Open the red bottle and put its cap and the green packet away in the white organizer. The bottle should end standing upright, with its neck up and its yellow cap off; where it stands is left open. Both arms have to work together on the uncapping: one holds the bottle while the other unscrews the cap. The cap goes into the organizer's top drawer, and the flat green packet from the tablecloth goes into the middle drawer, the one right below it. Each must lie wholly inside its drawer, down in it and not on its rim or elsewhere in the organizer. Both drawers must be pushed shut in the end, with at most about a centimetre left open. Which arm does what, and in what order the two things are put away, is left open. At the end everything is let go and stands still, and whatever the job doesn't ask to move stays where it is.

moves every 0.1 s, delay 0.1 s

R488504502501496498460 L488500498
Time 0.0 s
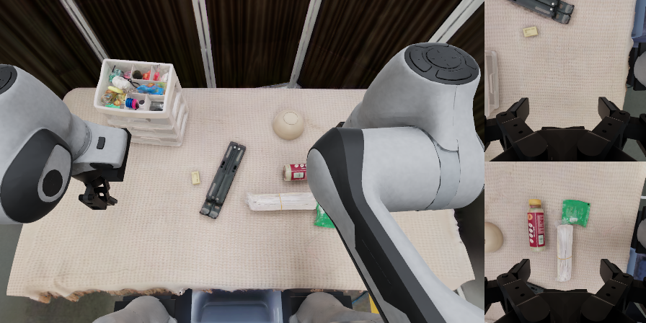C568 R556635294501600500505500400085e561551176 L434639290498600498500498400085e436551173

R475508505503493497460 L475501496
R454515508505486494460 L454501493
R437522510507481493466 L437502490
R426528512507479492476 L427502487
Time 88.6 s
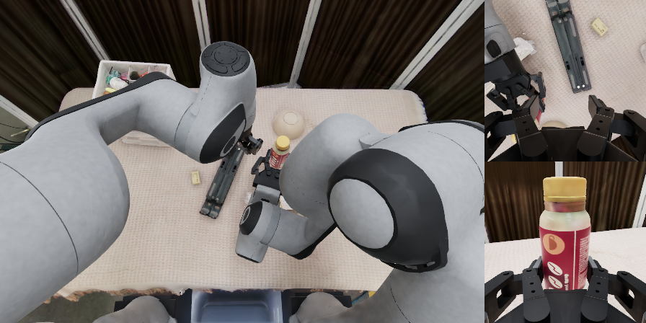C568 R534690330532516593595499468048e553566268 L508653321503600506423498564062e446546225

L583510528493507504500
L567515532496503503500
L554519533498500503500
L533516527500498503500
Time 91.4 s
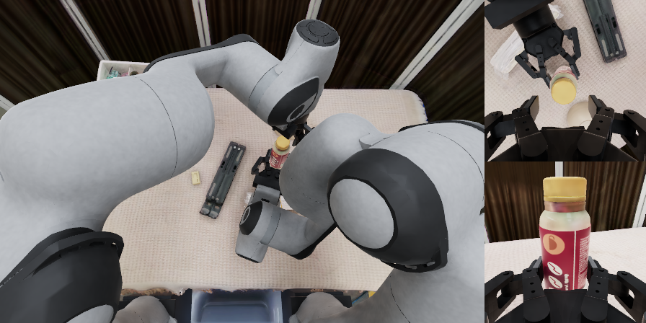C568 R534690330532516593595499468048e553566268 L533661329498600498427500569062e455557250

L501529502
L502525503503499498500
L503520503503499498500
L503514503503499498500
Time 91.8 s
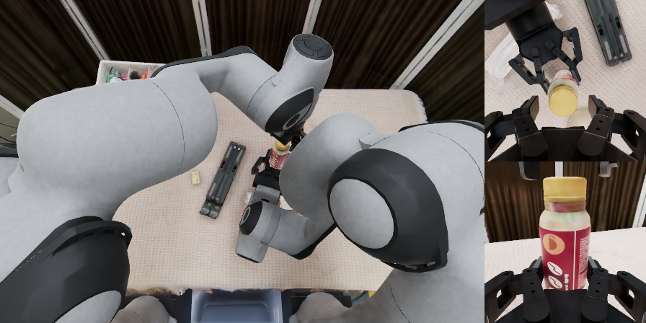C568 R534690330532516593595499468048e553566268 L532667329498600497428500569062e456559251

L503510502503499498500
L503507503503499498460
L502506503503499498460
L502506503502499498460
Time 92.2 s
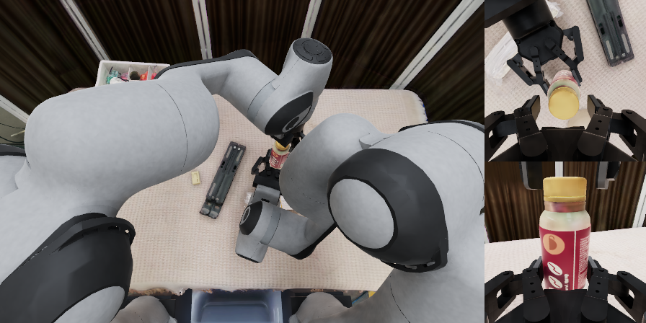C568 R534690330532516593595499468048e553566268 L533668329498600498428500569050e456559252

L502506503502499498460
L502505502502500498460
L501506501502500498463
L501505501501500499463
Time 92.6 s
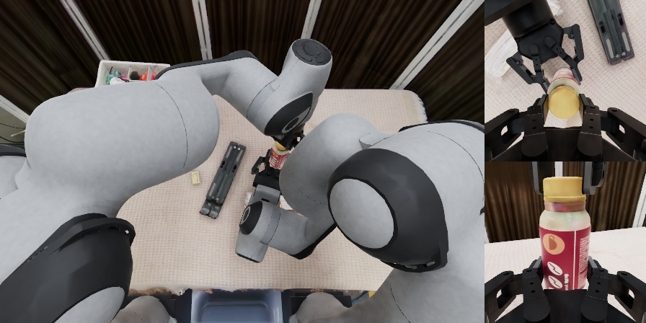C568 R535690331532516593595500468048e553566268 L533669329499600499427500569037e456559252

L501505501501500499463
L501505501
L501505501
L501506501
L501506501
L501506501
L501506501
L500506501
L500506501
L500505501501492499490
L500505501501484499490
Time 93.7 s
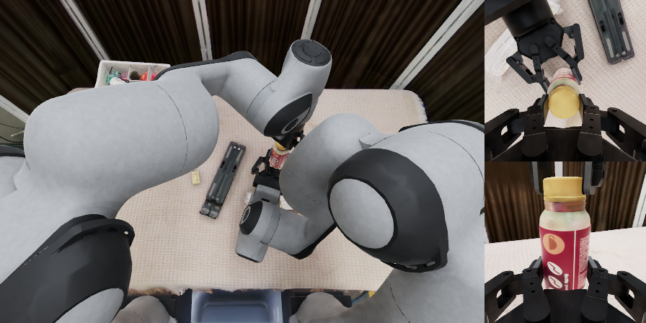C568 R535690331532516593595500468048e553566268 L533669329499600499427500568037e456559251

L500505501501470499490
L500505501501459499490
L500505501500447499490
L500504500500440498490
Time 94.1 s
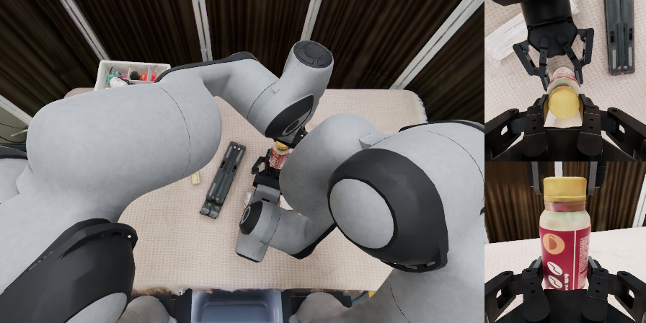C568 R535690331532516593595500468048e553566268 L533669329498600501407498537037e457559250

L500504500499436498490
R499501498 L500504500499434497490
R499501498 L500503499499433497490
R499501498 L500502499499433497490
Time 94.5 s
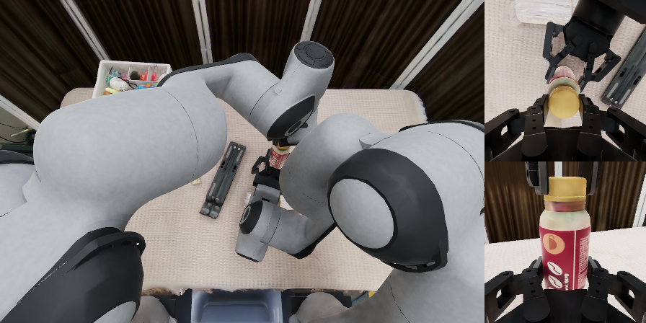C568 R535690331532516593595500468048e553566268 L533669329498600501404498471037e459558249

R499501498 L500500499499432498490
R499501498 L500499499499432498490
R499501498 L500497499499433498490
R499501498 L499498498499433498490
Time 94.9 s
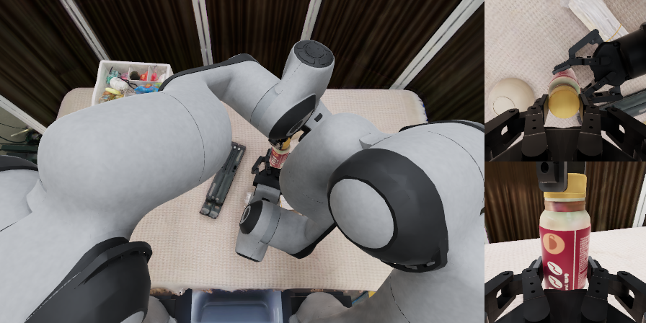C568 R535690331532516593595500468048e553566268 L534668330498600501438500421037e461558247

R499501498 L499499498499432498490
R499501498 L499499498499432498490
R499501498 L499490498498452498490
R499501498 L499482498498473498490
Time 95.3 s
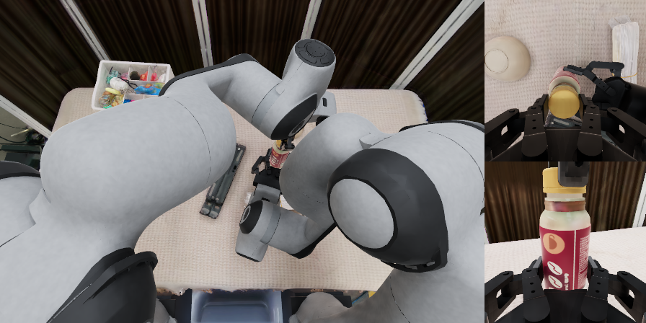C568 R535690331532516593595500468048e553566268 L534667330498600502501502400037e462557245

R499501498 L499482498498487498490
R499501498 L499484498498494498490
R499501497 L499487497497497498490
R499501497 L499491497497498498490
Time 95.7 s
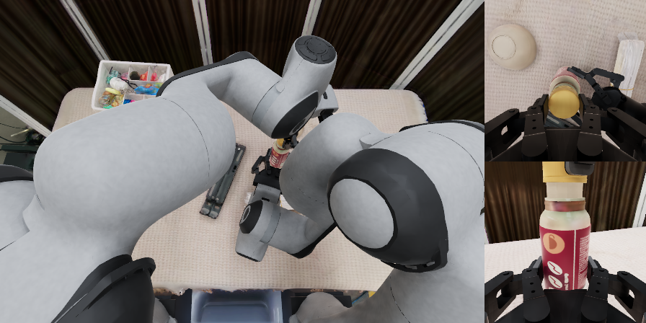C568 R535690331532516593595500468048e553566268 L534664330499600503517503401037e462557244

R499501497 L499493497497498499490
R499501497 L500494496497498499490
R499501497 L501495495497499499490
R499501497 L501495495
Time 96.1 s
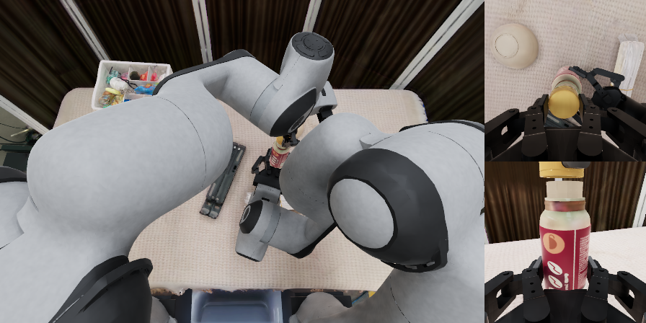C568 R535690331532516593595500468048e553566268 L533663330500600502519502402037e461556244

R499501497 L501496496
R499501497 L501498498
R499501497
R499501497
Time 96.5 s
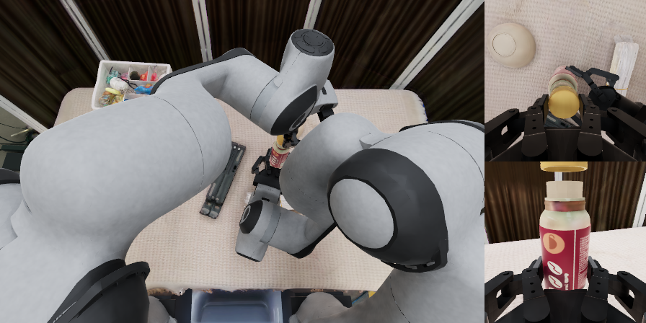C568 R535690331532516593595500468048e553566268 L533662329500600500520500402037e461556243

R499501497
R499501497
R499501497
R499501497499500500530 L489496495
R499501497499500500530 L477492489
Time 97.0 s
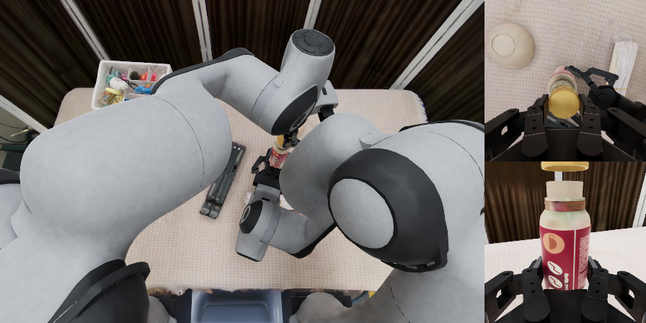C568 R535690331532516593595500468048e553567268 L533662329500600500519500402037e460555242

R499501497499500500530 L455484479
R501496499501500499522 L436478469
R501492501503500499513 L419477464500501500490
R501491502503500499500 L410478460
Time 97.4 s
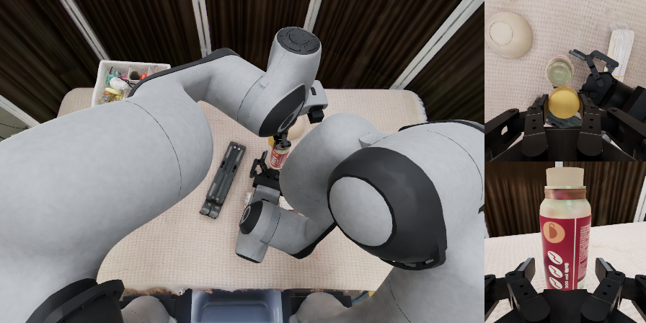C568 R534693330531520593595500468076e553567268 L524659326500600499518499402037e456552238

R498488491503500499500 L405482459501502499490
R494486480 L405486459
R486481468 L406489460502502499490
R480476460 L408491461502502499490
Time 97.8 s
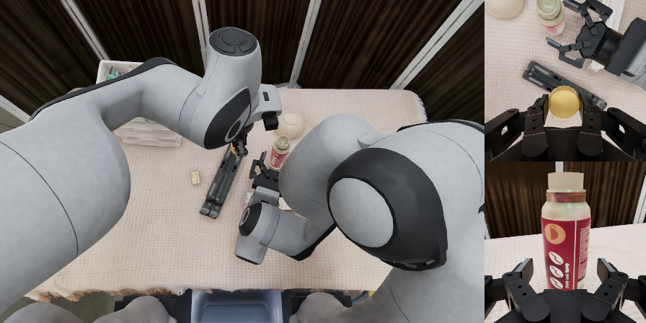C568 R533692327532519593595500468078e552566267 L495652317500600498516498401037e442545221

R462464465499499500500 L410492463502503499490
R446454472497498500500 L410493464502503500490
R430453484492496501500 L410493465503503500490
R421456492488494501500 L409494466503503501490
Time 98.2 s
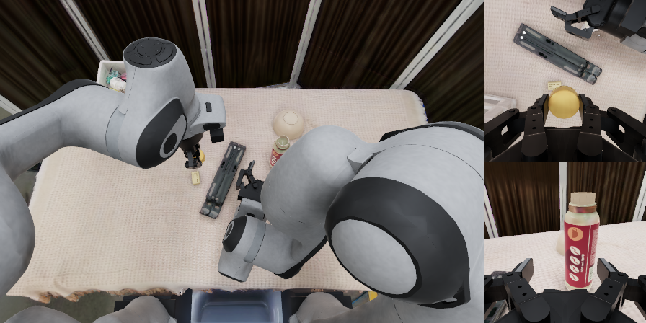C568 R521686318531523592595500468078e548561260 L472650310501600497515497401037e432543207

R416463500485494502500 L409494467503504502490
R415469503483494502500 L409494468503504502490
R414477505482495502500 L410495469503504503490
R413482506481495502500 L411495470503503503490
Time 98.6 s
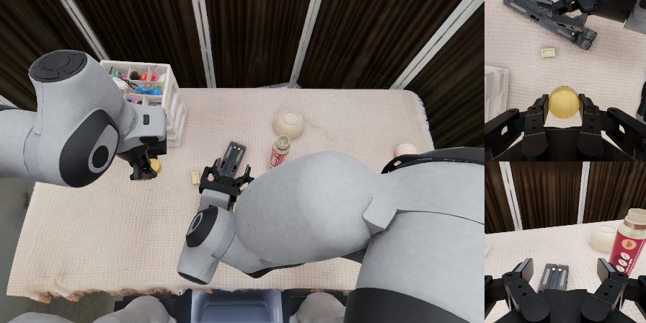C568 R495676318523537590597499475078e545553246 L446648302503600497512497401037e426545192

R411488507480495503460 L411496470503503503490e490517452
R409493508479494503460 L412497471503503503490e492516458
R407499510478494503464 L413497471503504503490
R406504512477494503474 L414497472503504503490
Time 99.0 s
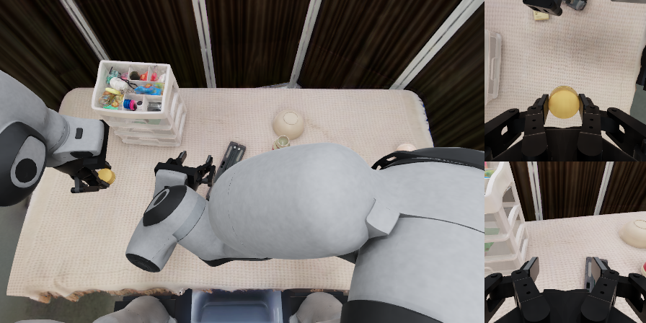C568 R469669320516552584598499482060e542554247 L419646295503600498510498401037e423549181

R406509516476495503483 L415497473502504503490
R406512519475495503493 L415497474502504503490
R411517527478495503500 L414496476501503503490
R415521533480495503500 L412494477500503504490
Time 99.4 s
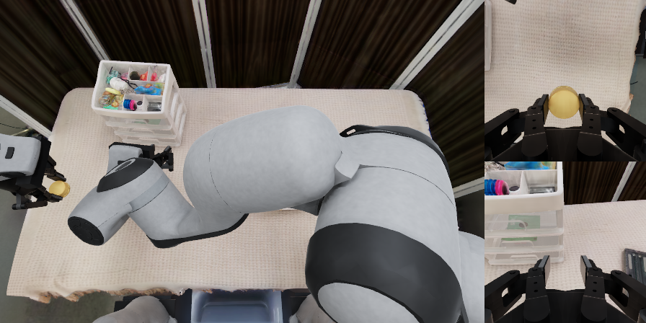C568 R443667325510567574599499488038e537563259 L393645287504600500507500400037e422551175

R431523534486497502500 L413494479499503504490
R445523532490498501500 L415495481499503505490
R463518520493499500500 L428497485498503505490
R476511510495499500500 L440498489497503505490
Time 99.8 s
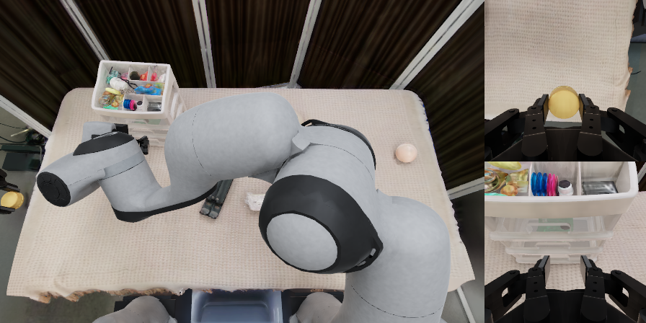C568 R425673336506575566600500491038e529577269 L367643280504600503505502400037e421551176

R485503503497500500500 L461499494497502505490
R490498500 L476500498497502505490
R492496499 L487501500497502505490
R493496498 L491501500498501504490
